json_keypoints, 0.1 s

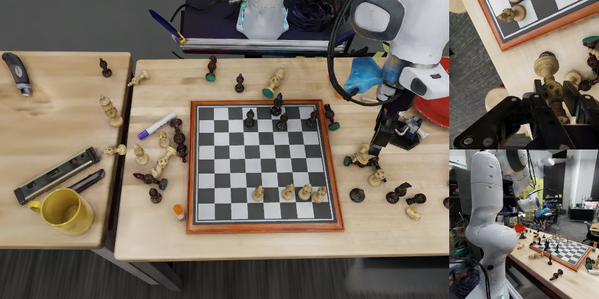R 601 181 159, 42 -8 -91, -81 41 -41, 25. Camera 947 -159 844, -45 1 -89, 2 100 1
{"arm": {"points": [551.5, 190.4, 268.1, 619.7, 171.6, 168.6, 583.1, 190.2, 150.2]}}

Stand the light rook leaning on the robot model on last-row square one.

{"arm": {"points": [591.3, 142.3, 306.0, 648.0, 138.6, 199.8, 634.0, 152.0, 193.8]}}
